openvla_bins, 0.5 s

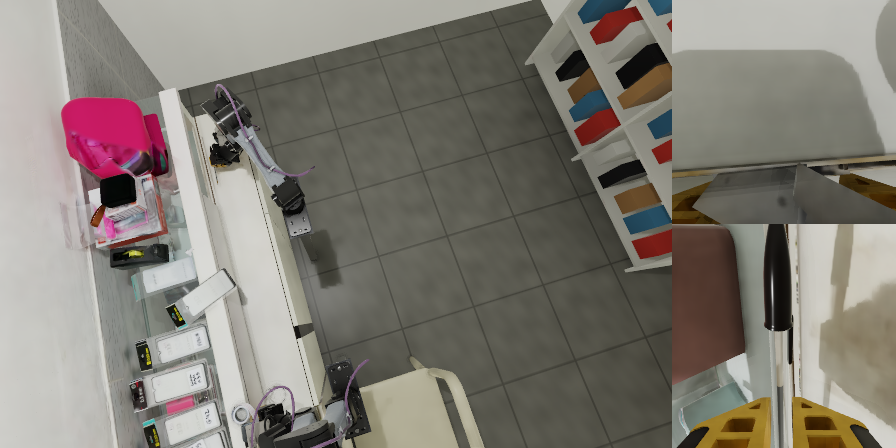R -468 -233 1460, -71 38 60, 65 1 76, 6. L -231 608 1147, -69 30 65, -22 -95 21, 44. Camera 1418, 0 -24 -97

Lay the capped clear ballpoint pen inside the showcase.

123 128 135 126 122 129 2 128 128 128 128 128 128 111
